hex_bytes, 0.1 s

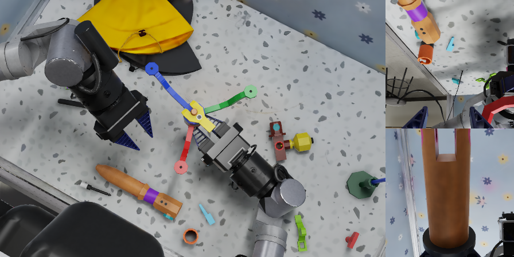R -2 1144 242, -72 0 70, -70 0 -72, 22. L -110 1075 175, 39 82 -43, 70 4 71, 38. Camera 1317, 0 98 18, 100 0 0

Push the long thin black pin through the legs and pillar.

800800800800800800FFF89175F8277D57CC7C49F3
